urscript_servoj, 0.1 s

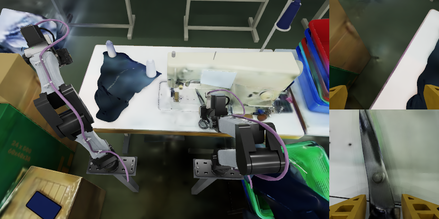R joints 6 72 16 8 0 0, 285 -200 27, 68 7 -73, 10 -99 0, 33. L joints 35 93 88 -42 2 2, 369 479 248, 58 36 -73, 53 -85 0, 75. Camera -195 -9 838, 50 2 -86, 4 -100 0
servoj([0.1033, 1.2489, 0.2796, 0.1463, -0.0002, 0.0055]) # right
rq_move(166) # right
servoj([0.6035, 1.6157, 1.5351, -0.7383, 0.0295, 0.0337]) # left
rq_move(49) # left

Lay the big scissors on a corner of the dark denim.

servoj([0.1146, 1.0513, 0.3432, -0.1098, 0.0084, 0.0111]) # right
rq_move(255) # right
rq_move(47) # left
